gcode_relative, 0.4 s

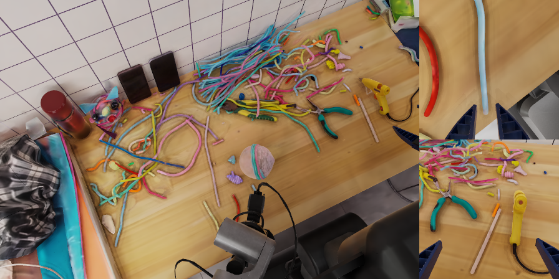R 240 -317 144, 79 21 -57, 23 -97 -3, 102. L 150 222 33, 3 -22 -98, -56 -81 16, 20. Camera 161 357 1073, 28 -13 -95, -43 -90 0

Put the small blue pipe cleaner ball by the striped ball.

T2 G91 G1 X68.9 Y-6.9 Z53.3 A-1.0 B-5.6 C3.9 S22.1
